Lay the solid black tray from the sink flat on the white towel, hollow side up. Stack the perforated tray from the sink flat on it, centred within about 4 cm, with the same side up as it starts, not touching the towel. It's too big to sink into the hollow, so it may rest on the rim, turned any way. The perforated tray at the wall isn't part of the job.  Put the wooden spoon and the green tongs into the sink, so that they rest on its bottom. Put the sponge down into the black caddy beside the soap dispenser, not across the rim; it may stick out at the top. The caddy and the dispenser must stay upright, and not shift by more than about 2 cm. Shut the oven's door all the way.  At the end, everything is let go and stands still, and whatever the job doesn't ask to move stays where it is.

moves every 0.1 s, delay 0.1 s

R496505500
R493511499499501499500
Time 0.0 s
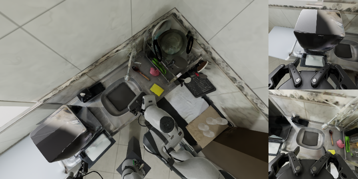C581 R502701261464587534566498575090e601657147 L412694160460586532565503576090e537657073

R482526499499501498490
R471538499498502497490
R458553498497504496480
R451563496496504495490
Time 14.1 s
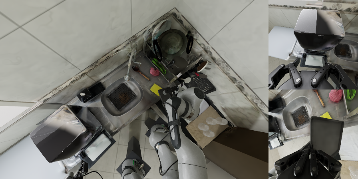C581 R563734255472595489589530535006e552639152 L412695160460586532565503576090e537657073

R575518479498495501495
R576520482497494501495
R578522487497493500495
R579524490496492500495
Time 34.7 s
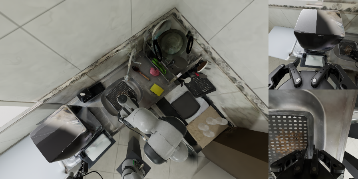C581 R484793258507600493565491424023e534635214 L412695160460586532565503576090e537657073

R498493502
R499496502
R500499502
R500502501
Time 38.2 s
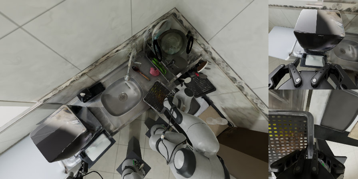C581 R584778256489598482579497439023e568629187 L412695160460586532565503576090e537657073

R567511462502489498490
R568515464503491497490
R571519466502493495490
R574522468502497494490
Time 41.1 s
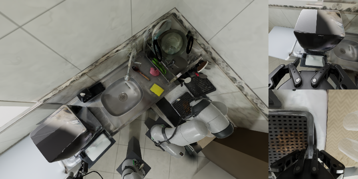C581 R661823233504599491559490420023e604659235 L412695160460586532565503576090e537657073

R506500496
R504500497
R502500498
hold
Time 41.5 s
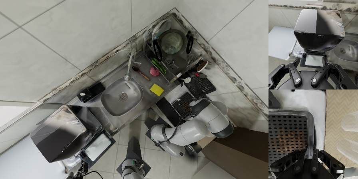C581 R662823233506599490559489420023e604660236 L412695160460586532565503576090e537657073

hold
hold
R501498500500500500519
R501497500500500500519
R501497500500500500519
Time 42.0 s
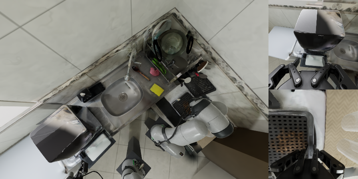C581 R662823233506599490559489420026e604660236 L412695160460586532565503576090e537657073

R500497499500500500511
R497498499
R495499499
R495499499
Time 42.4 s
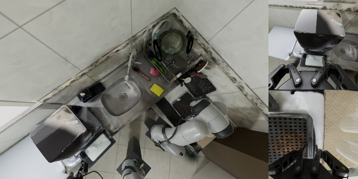C581 R663823233507599491559488420041e604660235 L412695160460586532565503576090e537657073

R495499499
R495499499
R495499499
R495499499
R495499499
R496498500
R497498501
R499497501
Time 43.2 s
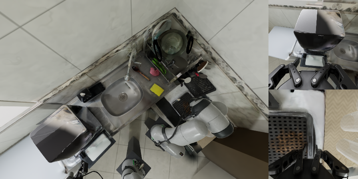C581 R662823232507599490559488420041e604660236 L412695160460586532565503576090e537657073

R499497501
R500497500
R500497500
R500498500
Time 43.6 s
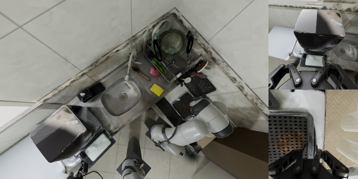C581 R662823232506599490559488420041e604659236 L412695160460586532565503576090e537657073

R500498500
hold
hold
hold
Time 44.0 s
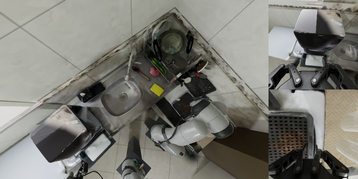C581 R662822232506599490559488420041e604659235 L412695160460586532565503576090e537657073

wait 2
R500494500
R500488500
R498476501
R496466502
R484464506500498502500
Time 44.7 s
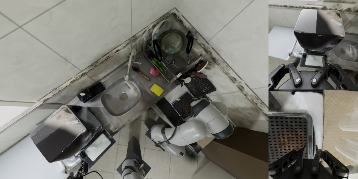C581 R662819232506599490559489420041e601657235 L412695160460586532565503576090e537657073

R473466510500497502500
R454471515500496504500
R440475518499495504500
R430477520499494505500
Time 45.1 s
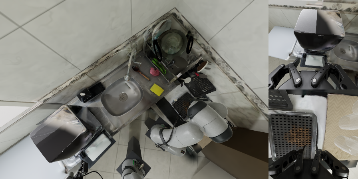C581 R655810235503600491563491423041e592648232 L412695160460586532565503576090e537657073

R425477521499494505500
R424476522499493505500
R426475523500492504500
R427475524500492502500
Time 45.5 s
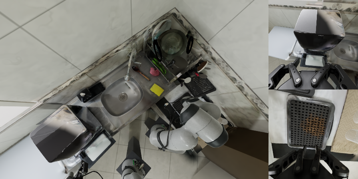C581 R632805240497599488571494430041e580641228 L412695160460586532565503576090e537657073

R428475526500491501500
R427476527499491500500
R428476529499490499500
R429477531499489496500
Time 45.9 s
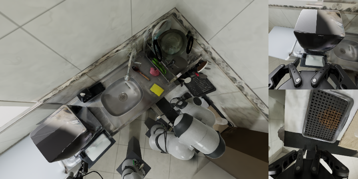C581 R609799246496599483579493440041e570634218 L412695160460586532565503576090e537657073

R430477532499488495500
R432477534500487494500
R433477536500485494500
R435476540502481494500
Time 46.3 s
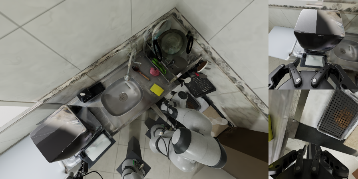C581 R586793253502598480588488453041e567630207 L412695160460586532565503576090e537657073

R437475543503479494500
R440473548506475495500
R443471553508472497500
R446469559511469499500
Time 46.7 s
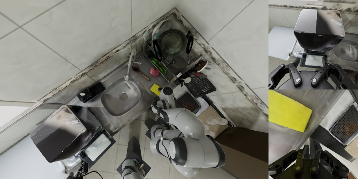C581 R564788262510598483596487477041e564629202 L412695160460586532565503576090e537657073

R448469562513466501500
R453471568514464504500
R455474574515463506500
R461480575515466507500
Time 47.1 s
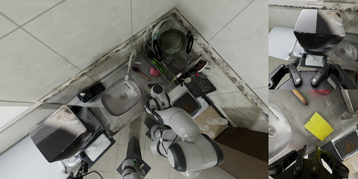C581 R548780276510599498599490511041e562629201 L412695160460586532565503576090e537657073

R465486574514470508500
R473494569512476507500
R480501566510480506500
R486505563509483504500
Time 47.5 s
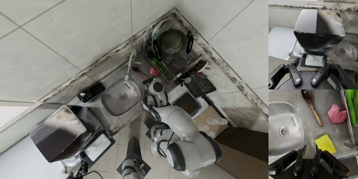C581 R537774292496599512591498540041e560629203 L412695160460586532565503576090e537657073

R489507562508485502500
R490508561508486502500
R490508560508487502500
R488508561509486502500
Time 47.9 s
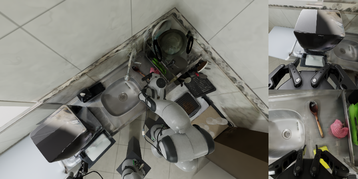C581 R533774304486598517583502555041e554631210 L412695160460586532565503576090e537657073

R489509562509486503500
R489511563509486503500
R489513564508486504500
R489518559506488503500
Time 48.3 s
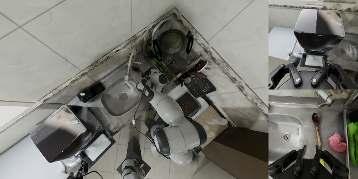C581 R529774317477595523573501568041e549633218 L412695160460586532565503576090e537657073

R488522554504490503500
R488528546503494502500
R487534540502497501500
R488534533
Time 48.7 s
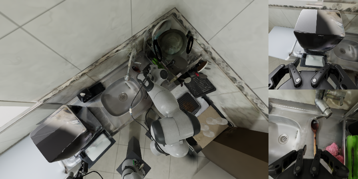C581 R526776328471593524566501576041e546638227 L412695160460586532565503576090e537657073

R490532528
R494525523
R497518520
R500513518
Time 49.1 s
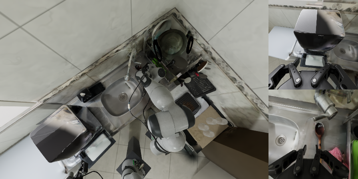C581 R524782331470593523564501577041e543641233 L412695160460586532565503576090e537657073

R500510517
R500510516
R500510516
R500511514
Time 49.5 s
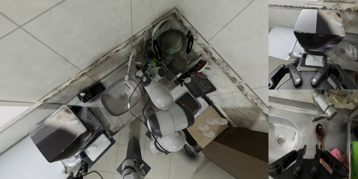C581 R523783332470592524564501576041e543642234 L412695160460586532565503576090e537657073

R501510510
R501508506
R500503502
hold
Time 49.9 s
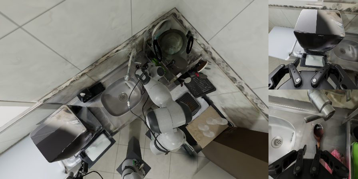C581 R524786336471593525565500576041e542645237 L412695160460586532565503576090e537657073

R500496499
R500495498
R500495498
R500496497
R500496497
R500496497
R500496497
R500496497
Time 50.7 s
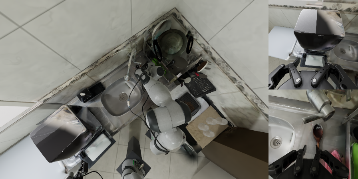C581 R523786336471593525565500576041e541645238 L412694160460586532565503576090e537657073

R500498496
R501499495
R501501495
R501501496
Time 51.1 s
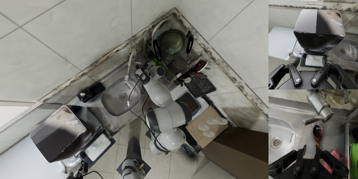C581 R523785336471592525565500576041e542645237 L412694160460586532565503576090e537657073

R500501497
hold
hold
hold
